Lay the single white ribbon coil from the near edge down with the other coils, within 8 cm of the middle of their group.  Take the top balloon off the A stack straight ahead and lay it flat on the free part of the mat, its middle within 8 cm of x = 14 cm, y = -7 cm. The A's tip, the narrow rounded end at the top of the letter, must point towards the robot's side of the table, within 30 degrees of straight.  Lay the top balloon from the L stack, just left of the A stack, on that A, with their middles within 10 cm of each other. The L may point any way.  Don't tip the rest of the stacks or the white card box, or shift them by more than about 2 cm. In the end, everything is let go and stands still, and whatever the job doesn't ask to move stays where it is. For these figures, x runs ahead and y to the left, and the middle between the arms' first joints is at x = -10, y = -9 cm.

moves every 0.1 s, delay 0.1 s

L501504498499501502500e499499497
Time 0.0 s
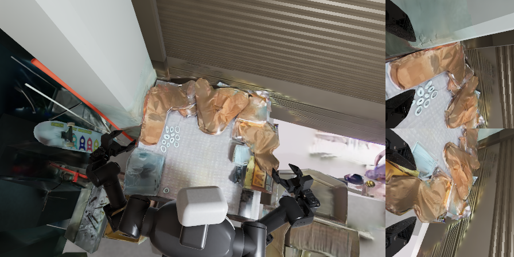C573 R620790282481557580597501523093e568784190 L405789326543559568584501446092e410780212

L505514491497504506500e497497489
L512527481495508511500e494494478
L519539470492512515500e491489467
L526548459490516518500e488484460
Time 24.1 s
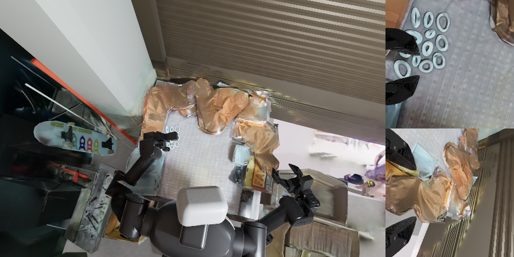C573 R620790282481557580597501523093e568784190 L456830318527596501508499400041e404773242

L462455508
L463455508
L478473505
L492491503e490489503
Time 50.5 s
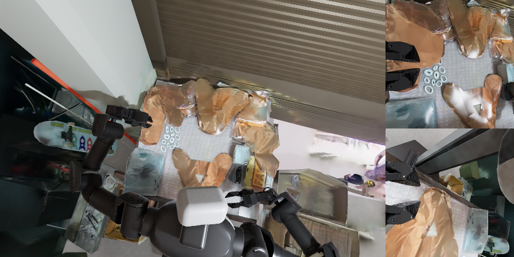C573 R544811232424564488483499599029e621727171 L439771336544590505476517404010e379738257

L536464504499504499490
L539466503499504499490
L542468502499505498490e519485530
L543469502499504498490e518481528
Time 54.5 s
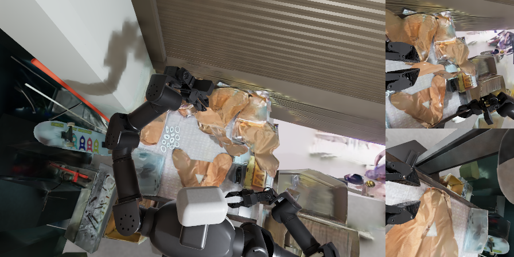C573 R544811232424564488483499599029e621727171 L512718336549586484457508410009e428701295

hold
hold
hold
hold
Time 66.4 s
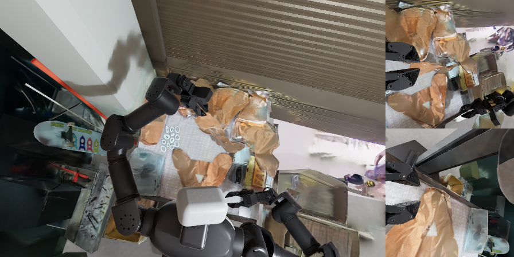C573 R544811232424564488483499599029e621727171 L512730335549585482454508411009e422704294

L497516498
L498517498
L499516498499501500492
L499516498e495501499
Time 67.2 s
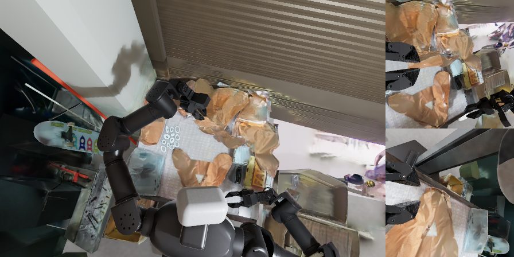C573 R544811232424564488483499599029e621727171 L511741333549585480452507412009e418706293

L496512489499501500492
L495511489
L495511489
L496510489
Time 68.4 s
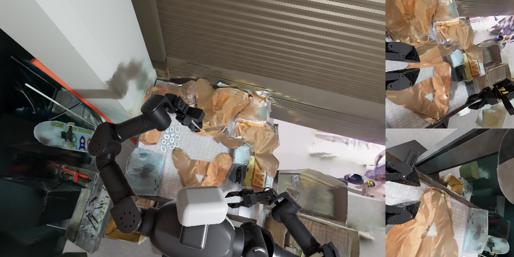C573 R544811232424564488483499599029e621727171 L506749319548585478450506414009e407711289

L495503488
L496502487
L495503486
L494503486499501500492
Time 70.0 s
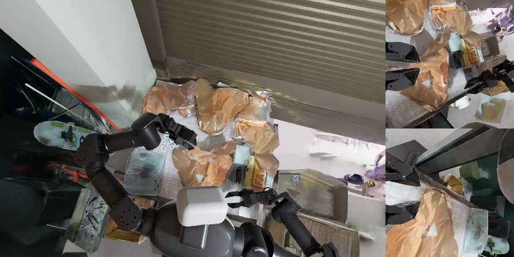C573 R544811232424564488483499599029e621727171 L498755298549584476448506415009e393714280

L495505488
L496506488
L496506487
L495507487
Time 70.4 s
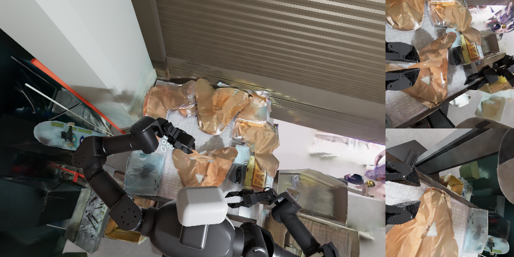C573 R544811232424564488483499599029e621727171 L497757293549583475447505415009e390715278

L495507487500500499492
L495507487
L495507487
L495507487
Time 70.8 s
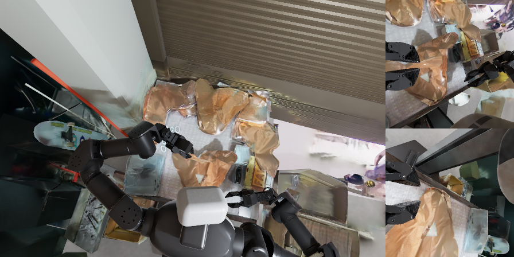C573 R544811232424564488483499599029e621727171 L495760288550583475447506415009e387716275

L495506488
L495506488
L495507488499501500492
L495508487e493506492
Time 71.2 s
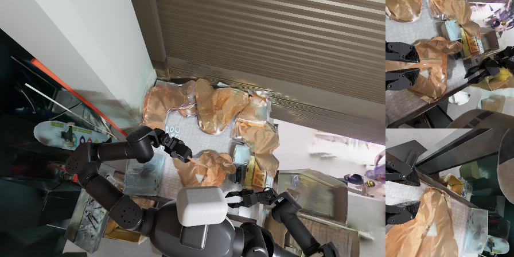C573 R544811232424564488483499599029e621727171 L493762284550583475447506415009e385716272

L495508487
L495507487
L495507487
L495507487500501499492
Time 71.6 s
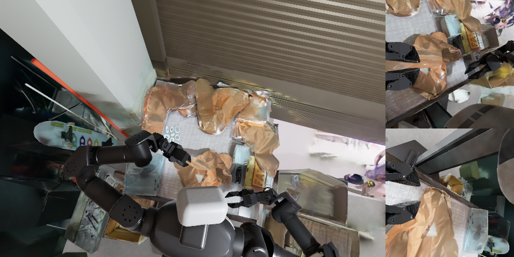C573 R544811232424564488483499599029e621727171 L492764279550583474447505416009e382717269

L496506488
L496506489
L496506489
L496505490
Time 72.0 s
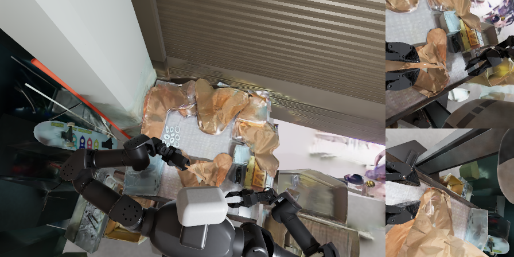C573 R544811232424564488483499599029e621727171 L490767274550582474446506416009e380717266

L497505491
L498504492
L497504492
L497504493
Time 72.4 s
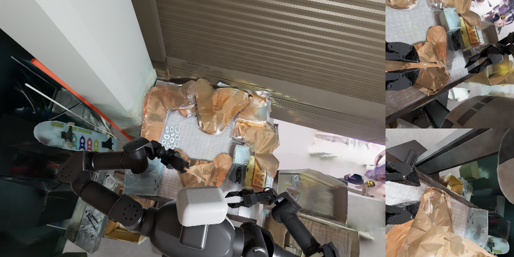C573 R544811232424564488483499599029e621727171 L489769271550582474446506416009e378717264

L498504493
L498503494
L498503494
L498503495
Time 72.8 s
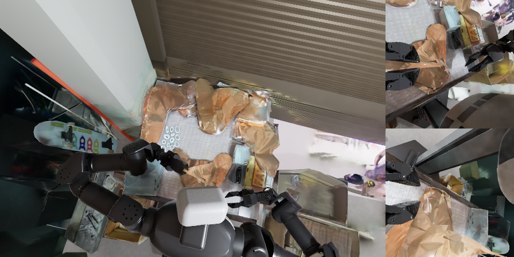C573 R544811232424564488483499599029e621727171 L488770269550582474446506416009e377717262

L498503494
L498503495
L498503494
L498503495
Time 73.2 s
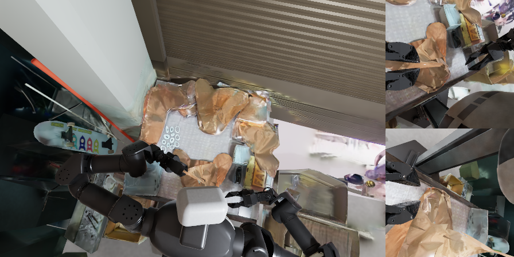C573 R544811232424564488483499599029e621727171 L488771268550582474446506416009e376716261

L498503494499501500492
L499503495
L498503495
L498502496
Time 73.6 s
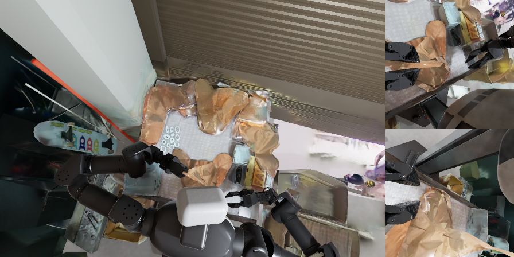C573 R544811232424564488483499599029e621727171 L487771266550582473445506416009e376716260

L499502498
hold
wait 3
L508487509502500501492
L515473520503500502492
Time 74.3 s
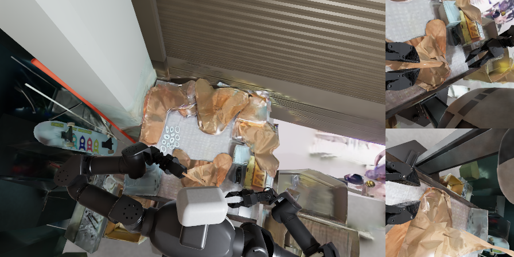C573 R544811232424564488483499599029e621727171 L487771266550582473445505416009e377716261

L521464528505501502492
L521464529505501502492
L521465528505501502492
L520467530505500502492
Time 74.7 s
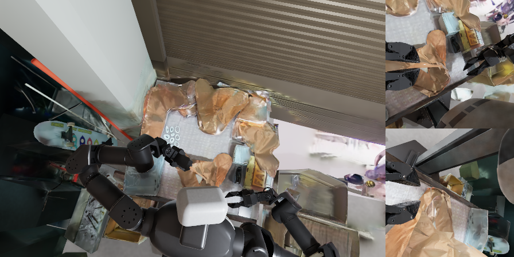C573 R544811232424564488483499599029e621727171 L494759275546586476444507417009e387715275

L519470531504500502492
L517473531504500503492
L511482523503500503492
L507489515
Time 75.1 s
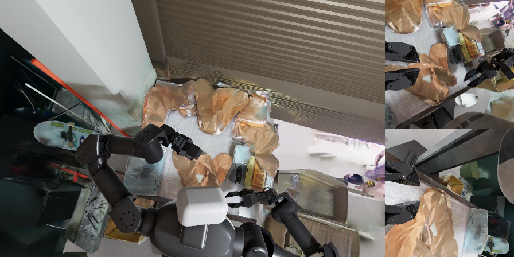C573 R544811232424564488483499599029e621727171 L501748287543589482444510418009e398709284

L505493512501500501492
L504492513
L504492512501500502492
L504494511
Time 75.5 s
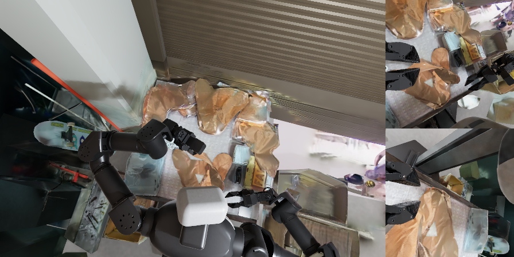C573 R544811232424564488483499599029e621727171 L503745292541590483443511418009e402706286

L504494510501500501492
L504493512502500501492
L505492513
L505492512501500502492
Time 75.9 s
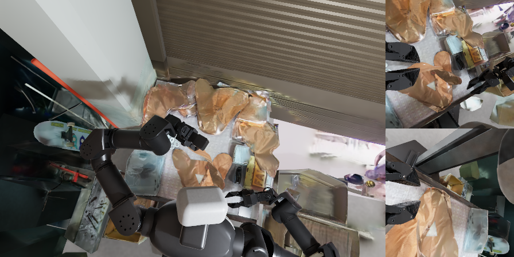C573 R544811232424564488483499599029e621727171 L505742297540591485443511418009e405703287

L504493512
L504494510501500501492e508498504
L503494511501499501492
L505493511501499501492
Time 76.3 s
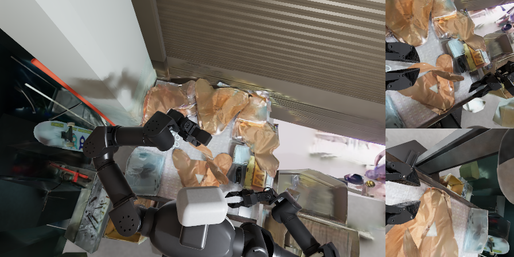C573 R544811232424564488483499599029e621727171 L506740301538592486443511419009e408701289

L505492513502500501492
L504492512
L504493513501500502492
L504494511
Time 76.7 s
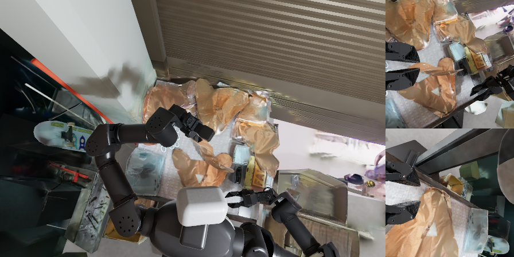C573 R544811232424564488483499599029e621727171 L508737306536592488443512419009e411699290

L504494510501500501492
L504493512501499501492
L504492513501499502492
L504492512502500502492
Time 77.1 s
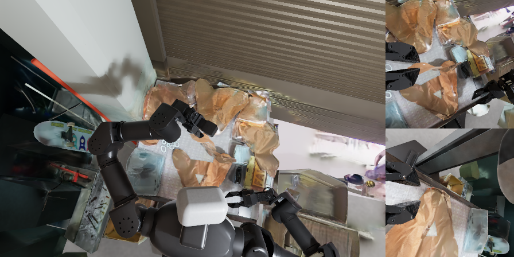C573 R544811232424564488483499599029e621727171 L510735311534593490443512419009e414697291

L505492512
L504494510
L503494511501500501492e506487499
L504493512e507484498
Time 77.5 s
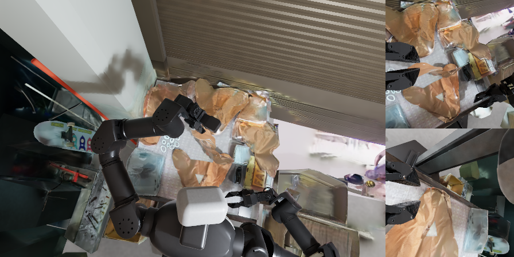C573 R544811232424564488483499599029e621727171 L512732315533594491443513419009e417695291

L504492513502499502492
L503493512
L503494510501500501492
L503494510501500501492
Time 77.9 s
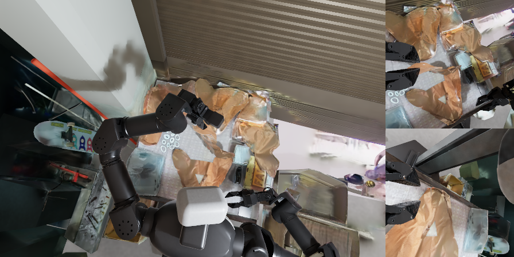C573 R544811232424564488483499599029e621727171 L513730320531595493442513419009e421690291

L503495507
L502495507501500501492
L502496507e504488497
L502496506e504487497
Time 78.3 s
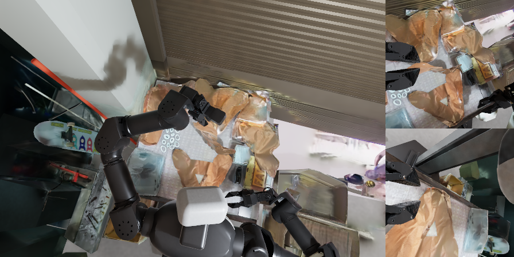C573 R544811232424564488483499599029e621727171 L514728323530595494442513420008e423688291

L501496507501499501492
L501497506
L502497505
L501496505501500501492
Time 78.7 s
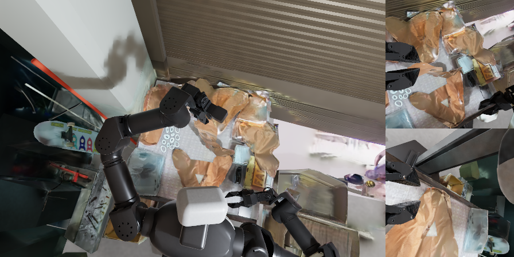C573 R544811232424564488483499599029e621727171 L515727325529595495442514420008e425685291

L501496504
L501497504
L501497504e503490497
L501497504e503489496
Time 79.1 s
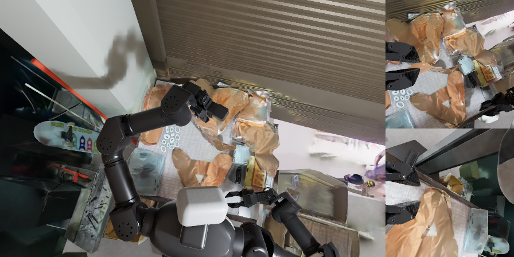C573 R544811232424564488483499599029e621727171 L516726327529596496442514420008e426684291

L500496506502499501492
L501497505
L502497504
L502497505
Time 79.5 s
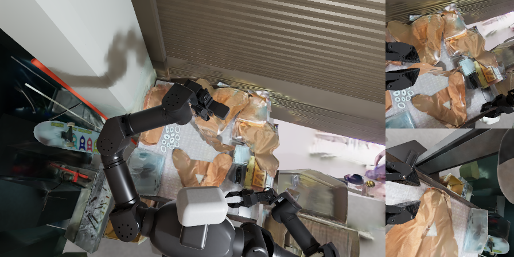C573 R544811232424564488483499599029e621727171 L516725328528596497442514420008e427681290

L501498503
hold
Le501494498
Le501494498
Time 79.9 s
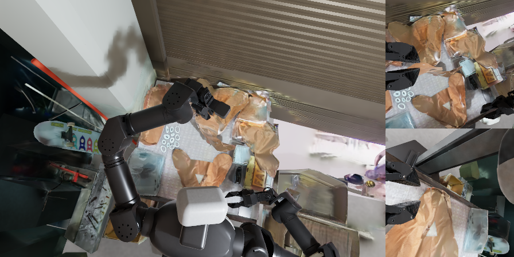C573 R544811232424564488483499599029e621727171 L517725329528596497442514420008e428681290

L499498501
hold
hold
hold
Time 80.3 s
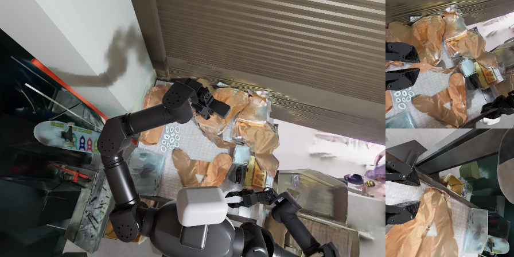C573 R544811232424564488483499599029e621727171 L517724330528596497442515420008e428680289

hold
hold
hold
hold
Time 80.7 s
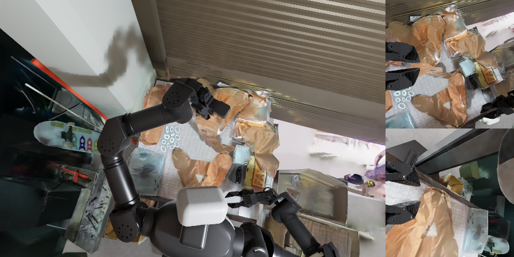C573 R544811232424564488483499599029e621727171 L517724329528596497442514420008e428680289

hold
hold
hold
hold
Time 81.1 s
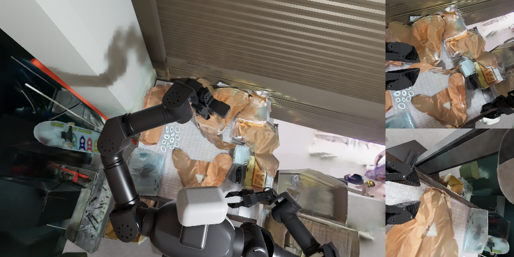C573 R544811232424564488483499599029e621727171 L517724329528596497442514420008e428680289

hold
hold
hold
hold
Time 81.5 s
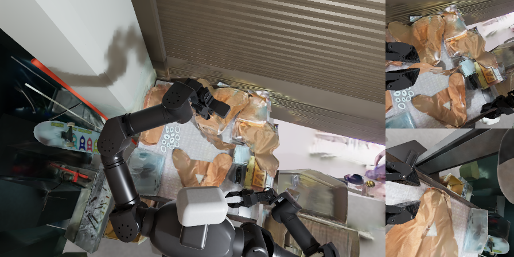C573 R544811232424564488483499599029e621727171 L517724329528596497442514420008e428680289

hold
hold
hold
hold
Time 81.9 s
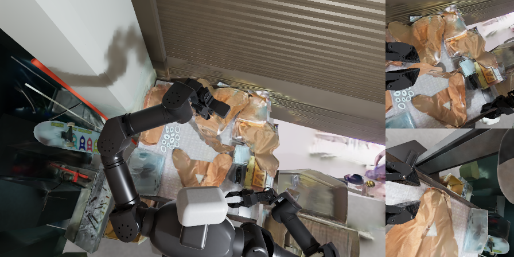C573 R544811232424564488483499599029e621727171 L517724329528596497442514420008e428680289

hold
hold
hold
hold
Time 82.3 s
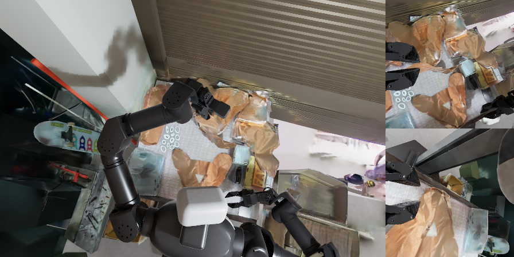C573 R544811232424564488483499599029e621727171 L517724329528596497442514420009e428680289

hold
hold
hold
hold
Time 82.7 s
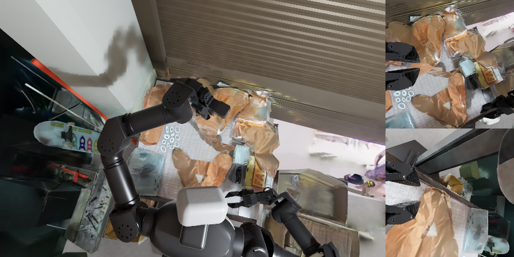C573 R544811232424564488483499599029e621727171 L517724329528596497442514420009e428680289

hold
hold
hold
hold
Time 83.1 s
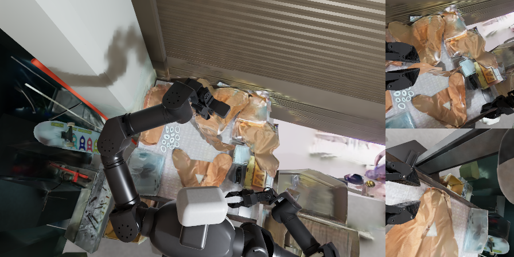C573 R544811232424564488483499599029e621727171 L517724329528596497442514420009e428680289

hold
hold
hold
hold
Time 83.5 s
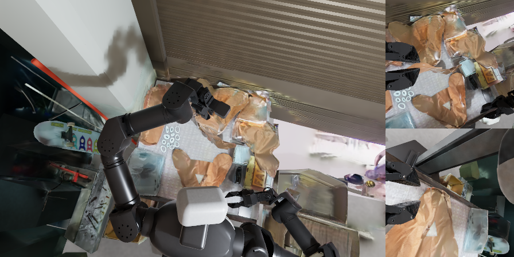C573 R544811232424564488483499599029e621727171 L517724329528596497442514420009e428680289

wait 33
L503505500
L506510501500500501492
L507514500
L508515501
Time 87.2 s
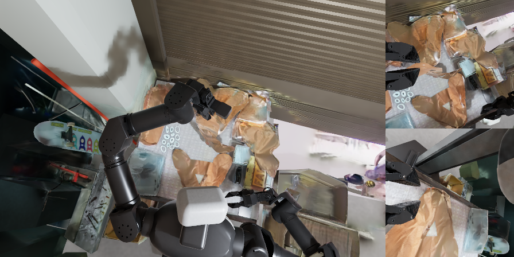C573 R544811232424564488483499599029e621727171 L518726330528596497442514420009e429680290

L507515501
L505512500
L505512500
L507513500
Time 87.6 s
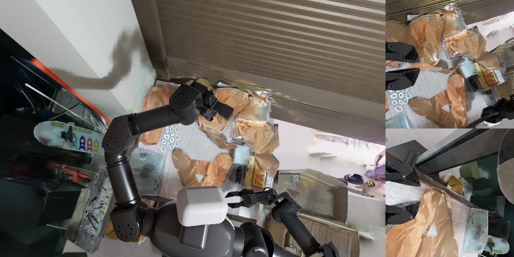C573 R544811232424564488483499599029e621727171 L521731330528596497442514420009e431682291

L507515500
L507514500
L507514500
L506512500
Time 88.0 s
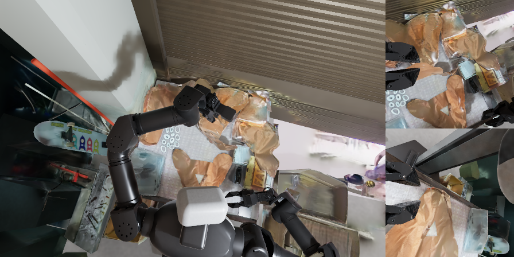C573 R544811232424564488483499599029e621727171 L524736330528596497442514420008e433684292

L500507495
L494503491
L492501487
L493499487
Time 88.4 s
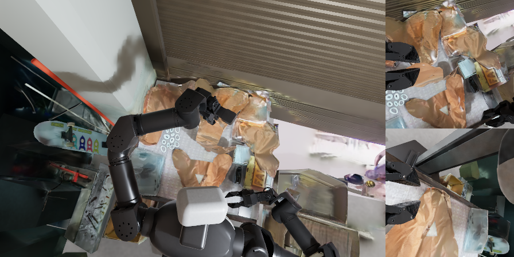C573 R544811232424564488483499599029e621727171 L524739327527596497442514420008e432685292

L493499487
L492499487
L492500487501500500492
L493500487
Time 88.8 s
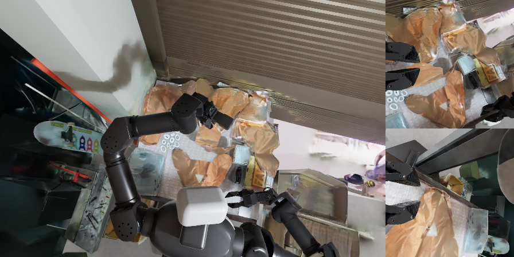C573 R544811232424564488483499599029e621727171 L521739322527596497442514420008e428685291

L495499491
L495499491
L494500489
L493500487
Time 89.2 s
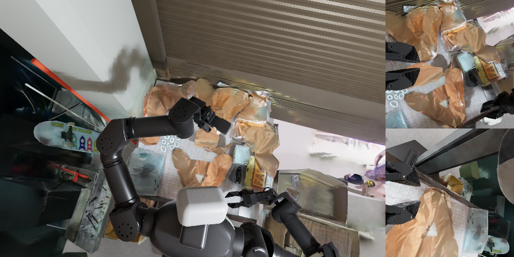C573 R544811232424564488483499599029e621727171 L519739318527596498442514420008e425684290

L492499487501501499492
L492499487
L492500487
L493500487
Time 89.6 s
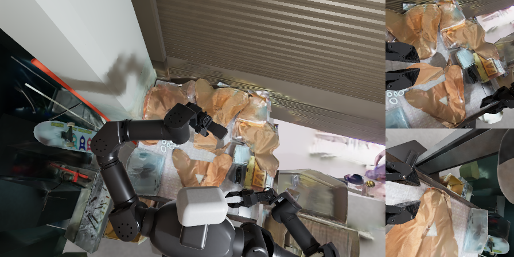C573 R544811232424564488483499599029e621727171 L516739313528596498442515420008e420684289

L493499487
L495499492
L496499493e495505500
L495500491501499500492
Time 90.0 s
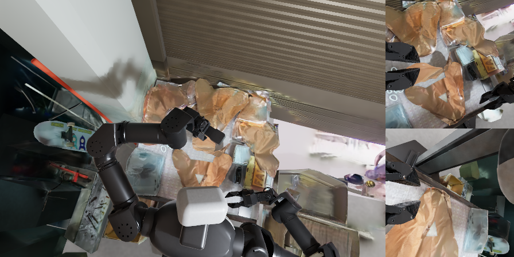C573 R544811232424564488483499599029e621727171 L513739309528596498441516420008e418684288

L495501489
L495500491
L495500493
L496500493
